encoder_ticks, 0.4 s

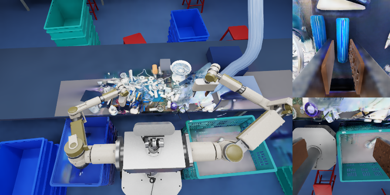R joints 17 36 -109 -74 -100 -124, 424 -363 334, -2 1 -100, 1 -100 -1, 84. L joints 21 67 -78 -72 78 44, 522 225 20, 0 0 -100, -98 18 0, 17. Camera -131 25 1338, 47 0 -88, -2 -100 -1
2243,2462,811,1201,911,638,84,2289,2813,1157,1226,2939,2544,17

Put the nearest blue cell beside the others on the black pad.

2243,2462,811,1201,911,638,84,2267,2811,1142,1209,2954,2542,26
